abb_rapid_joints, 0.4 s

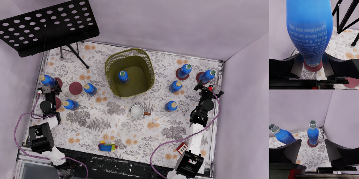R joints -13 116 81 25 1 0, 588 -440 196, 96 -23 -18, -23 -97 1, 86. L joints 22 119 43 71 6 0, 472 484 76, 96 28 -8, 29 -96 0, 52. Camera 300 -60 1547, 14 2 -99, 16 -99 0
T_ROB_R: MoveAbsJ [-12.8,116.2,80.9,25.1,0.6,0.2], vmax, fine, tool0;
T_ROB_R: g_MoveTo 86.0;
T_ROB_L: MoveAbsJ [22.5,119.1,43.1,71.5,6.5,0.4], vmax, fine, tool0;
T_ROB_L: g_MoveTo 52.4;

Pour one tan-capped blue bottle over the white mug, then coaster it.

T_ROB_R: MoveAbsJ [-12.9,122.4,86.1,26.0,0.2,0.4], vmax, fine, tool0;
T_ROB_R: g_MoveTo 87.2;
T_ROB_L: MoveAbsJ [22.4,123.6,44.5,73.6,6.4,0.6], vmax, fine, tool0;
T_ROB_L: g_MoveTo 12.2;
